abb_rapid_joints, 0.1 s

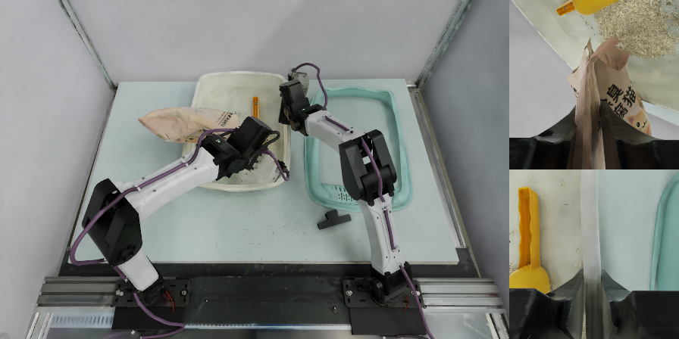R joints 25 132 104 -11 15 24, 560 -72 69, 78 9 -62, -2 -99 -16, 14. L joints -46 96 79 -36 -25 87, 370 74 200, 68 -10 -72, -58 53 -62, 18. Camera -174 5 949, 51 3 -86, 1 -100 -3
T_ROB_R: MoveAbsJ [24.9,132.3,103.6,-11.2,14.6,23.8], vmax, fine, tool0;
T_ROB_R: g_MoveTo 14.3;
T_ROB_L: MoveAbsJ [-45.9,96.1,78.9,-36.1,-24.6,87.4], vmax, fine, tool0;
T_ROB_L: g_MoveTo 17.9;

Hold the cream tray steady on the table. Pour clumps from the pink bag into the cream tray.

T_ROB_R: MoveAbsJ [25.0,132.4,103.6,-11.0,14.1,23.8], vmax, fine, tool0;
T_ROB_R: g_MoveTo 0.0;
T_ROB_L: MoveAbsJ [-47.3,100.7,77.9,-38.8,-25.8,92.4], vmax, fine, tool0;
T_ROB_L: g_MoveTo 0.0;
